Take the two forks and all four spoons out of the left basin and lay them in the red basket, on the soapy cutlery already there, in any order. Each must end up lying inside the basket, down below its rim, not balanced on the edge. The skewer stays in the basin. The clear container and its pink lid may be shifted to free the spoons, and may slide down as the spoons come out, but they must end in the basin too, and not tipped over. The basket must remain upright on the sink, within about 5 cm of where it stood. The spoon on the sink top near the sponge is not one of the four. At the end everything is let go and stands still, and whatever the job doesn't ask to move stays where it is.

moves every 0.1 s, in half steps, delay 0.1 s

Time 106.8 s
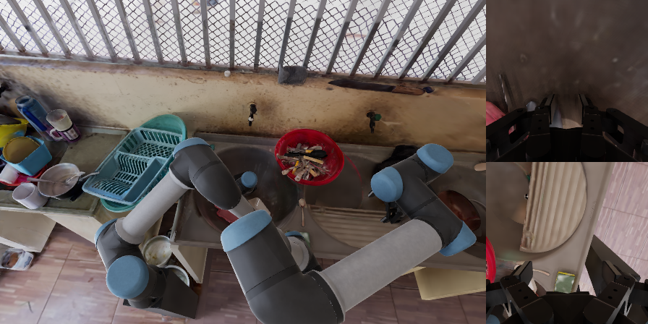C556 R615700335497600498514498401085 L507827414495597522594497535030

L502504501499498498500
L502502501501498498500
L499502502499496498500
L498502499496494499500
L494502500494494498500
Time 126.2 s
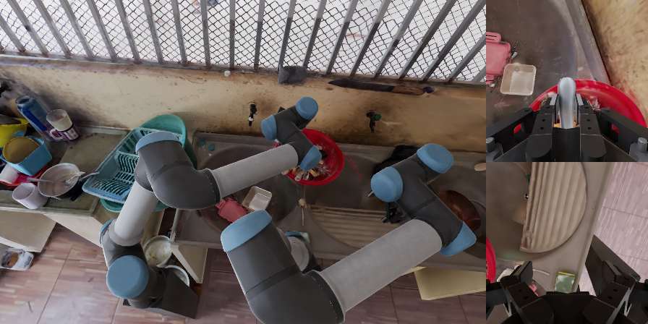C556 R615700335497600498514498401085 L550722428488596526538481590020

L584578543491468494490
L567576537491470494490
L554570529493474496490
L541560524493478496490
L529548516495484496490
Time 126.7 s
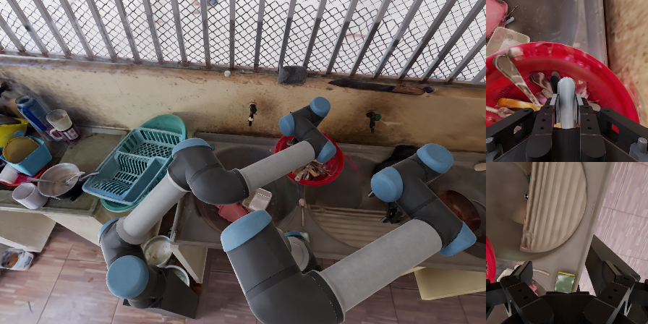C556 R615700335497600498514498401085 L565738436488598517516485597020

L516530509496490499490
L507516504
L504508501
L502506501
L500506500
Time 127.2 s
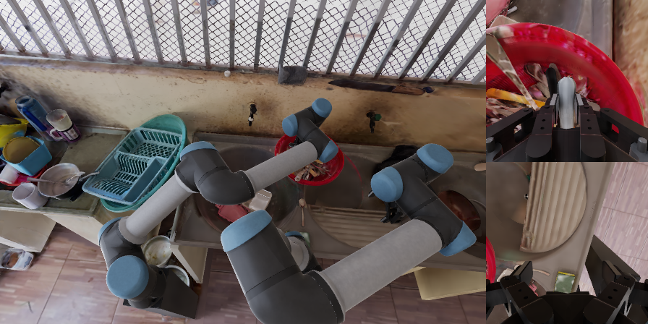C556 R615700335497600498514498401085 L567741437488598515512486598020

L500506500
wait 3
L500510500
L499520502
L500520500
L500520500
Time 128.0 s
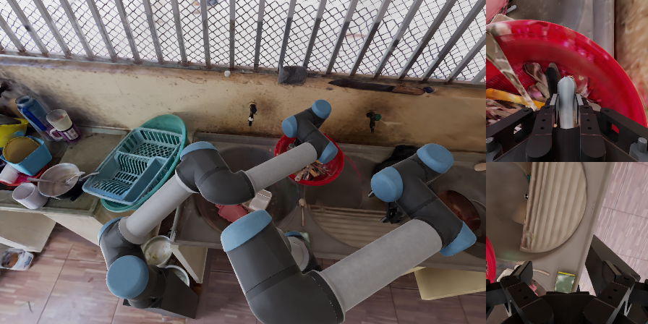C556 R615700335497600498514498401085 L567744437488598515512486598020

L500520500
L500522500
L498522499
L498520499
L498514499
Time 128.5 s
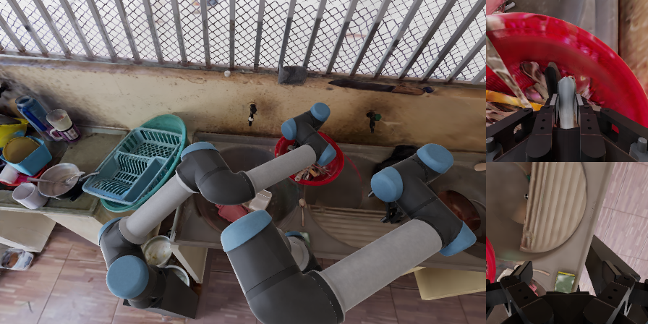C556 R615700335497600498514498401085 L567748437488598515512486598020

L500510500
L499510498
L499510498
L499508498
L500502500500500500514
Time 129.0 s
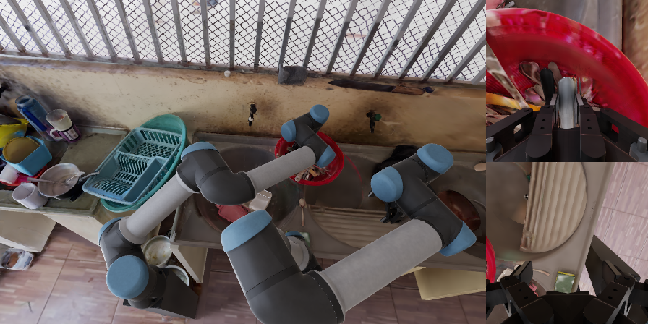C556 R615700335497600498514498401085 L567750437488598515512487598020

L500500500500500500510
L500498500500500500510
hold
L500492500
L500484500
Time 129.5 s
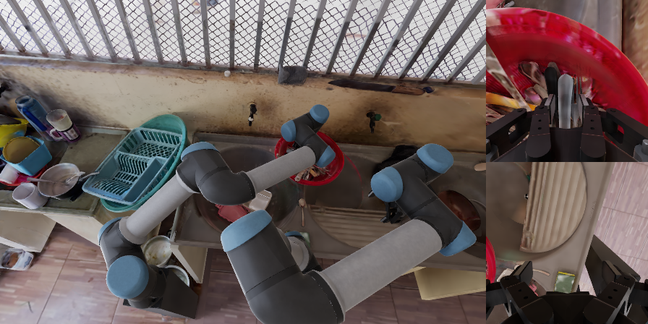C556 R615700335497600498514498401085 L567749437488598515512487598030

L500474500
L500468500
L500470500
L500480500
L500488500
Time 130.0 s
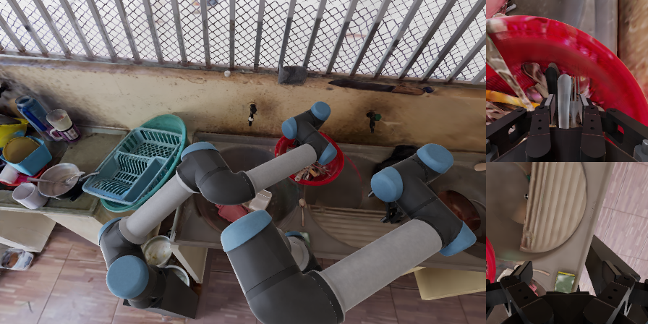C556 R615700335497600498514498401085 L567746437487598515512487598030

L500490500
L500490500
L500490500
L500492500
L500496500
hold
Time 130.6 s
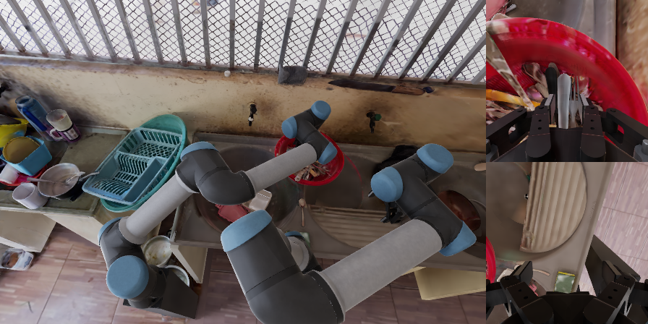C556 R615700335497600498514498401085 L567744437488598515512487598030

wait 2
L497494495
L489476487500504500500
L476450473499510498500
L460428456497516497500
L444412439497520497500
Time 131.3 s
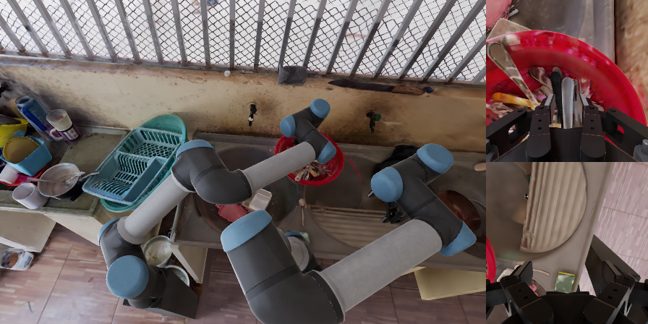C556 R615700335497600498514498401085 L563737433489598515517487598030

L427404426497522497500
L412400414497524497500
L398406404495526496500
L385416396495528496500
L376430394495528496500
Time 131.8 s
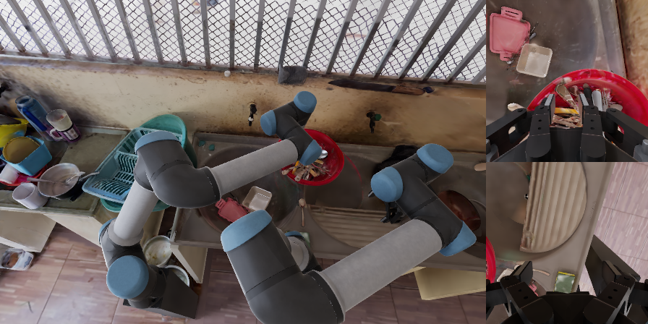C556 R615700335497600498514498401085 L542715414494599513534490593030

L373444395497528497500
L376462398497526497500
L388478409497522497500
L403490422497518497500
L427496441499514498500
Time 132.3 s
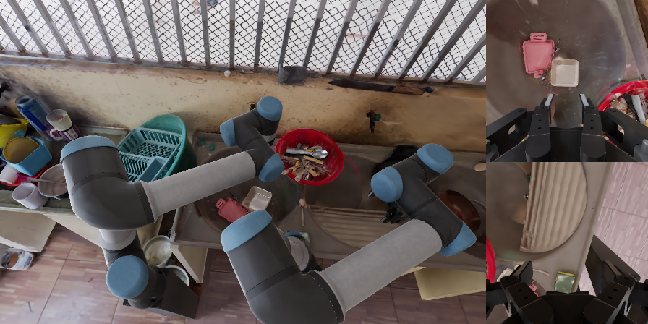C556 R615700335497600498514498401085 L515706392499599511551491586030

L454500463499510498500
L481502485
L497504495
L502504499
hold
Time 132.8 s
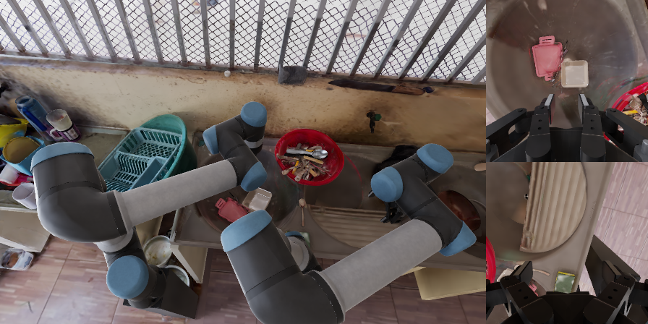C556 R615700335497600498514498401085 L509706388501599510554491584030

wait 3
L505512505
L514540518
L527582538
L537628556
L537666568498498499500
L529698574
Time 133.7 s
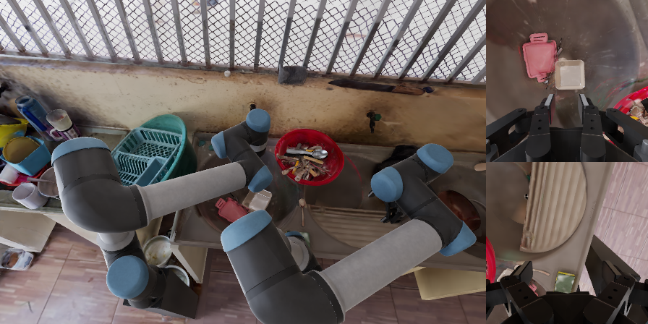C556 R615700335497600498514498401085 L516726396501599510554491584030

L516722577496498499500
L500738570496500499500
L481742561494498498500
L463736546
L451722534
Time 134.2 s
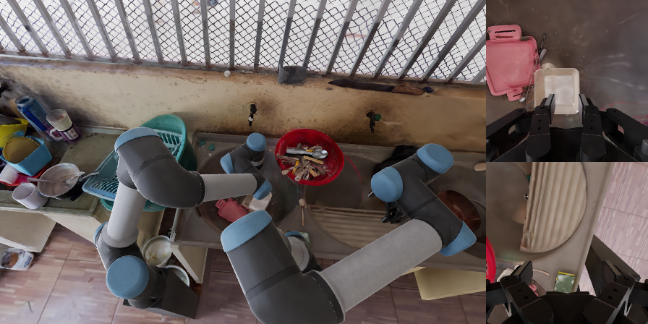C556 R615700335497600498514498401085 L515778411503600507553492585030

L445696520498500499500
L445666510
L451626503496498499500
L467578499
L482534499
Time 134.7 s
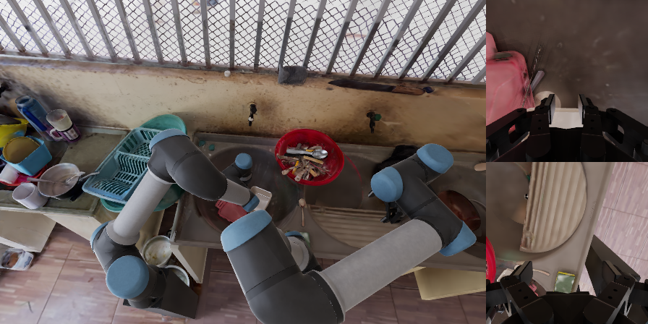C556 R615700335497600498514498401085 L505812414504600506552493585030

L492510500
L496504501
L496504501
L498504501
hold
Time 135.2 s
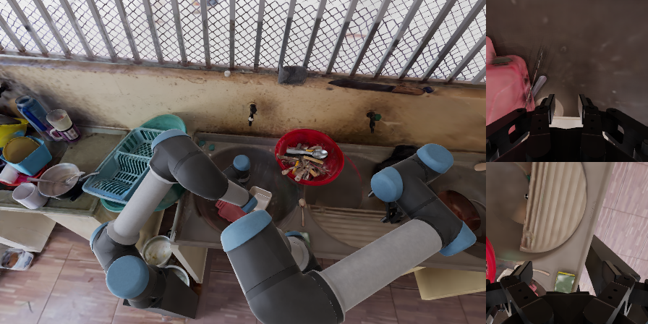C556 R615700335497600498514498401085 L504813414503600506552494585030

hold
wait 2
L503508497
L507518496
L510526494
L512526495
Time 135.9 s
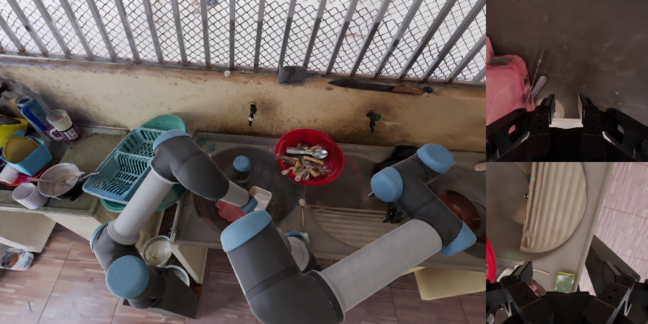C556 R615700335497600498514498401085 L505816413503600505552494585030

L512524493
L514524494
L517522492
L519522491
L517512490
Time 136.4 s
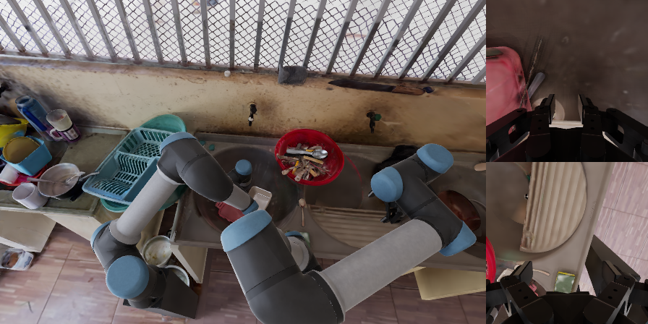C556 R615700335497600498514498401085 L507822412503600505552494585030

L517506492
L515500492
L513500489
L512498485
L513498481
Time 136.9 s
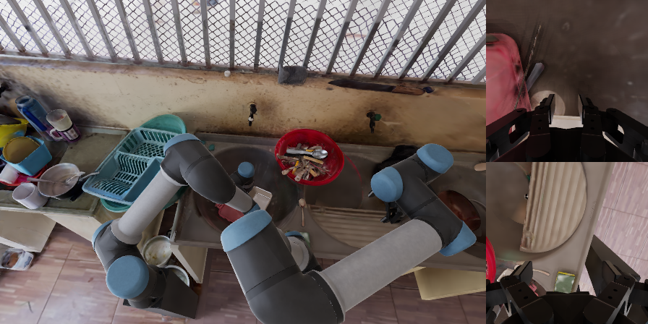C556 R615700335497600498514498401085 L510823410503600505552494585030

L515498481
L517496482
L517496482
L516496479
L515496481
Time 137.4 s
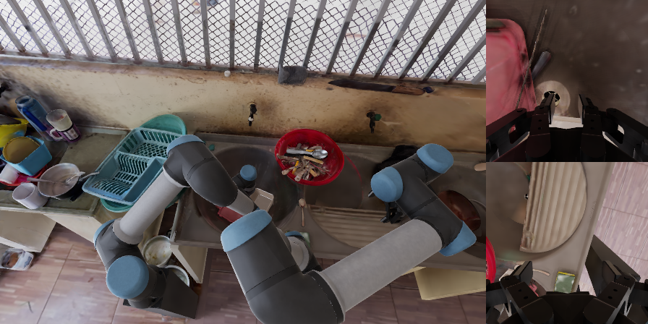C556 R615700335497600498514498401085 L512823406503600505552494585030

L517494482
L517494484
L514494485
L504490495
L495486503
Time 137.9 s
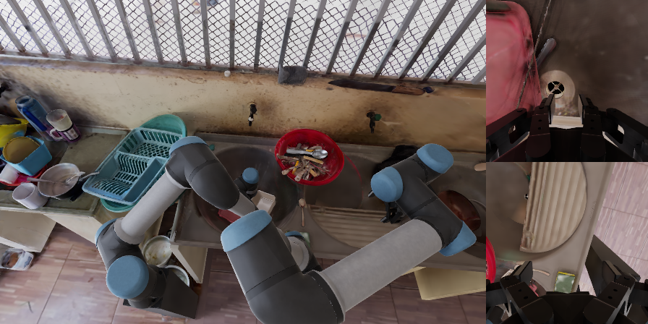C556 R615700335497600498514498401085 L515823402503600505552494585030

L487482509
L482482512
L487486509
L486486506500504500489
L484486506502506501489
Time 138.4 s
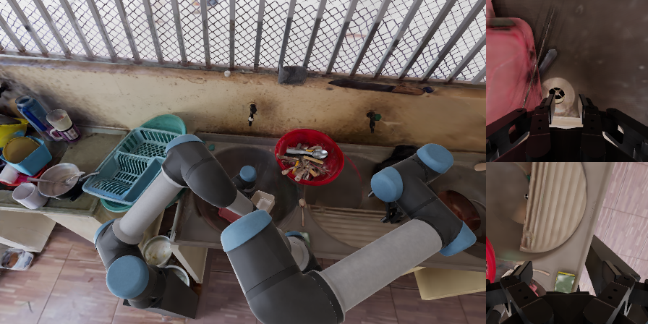C556 R615700335497600498514498401085 L511821404503600505553494585030

L484484506502506501489
L486486505501514504500
L487488503499526510500
L484488504499534512500
L486486505499532512500
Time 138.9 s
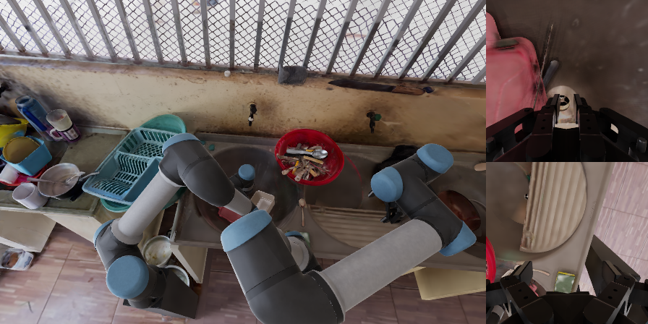C556 R615700335497600498514498401085 L507820405498600505565498576019

L495488505500520506500
L495488505500518506500
L495488505500520506500
L493488502500522508500
L495488503500520506500
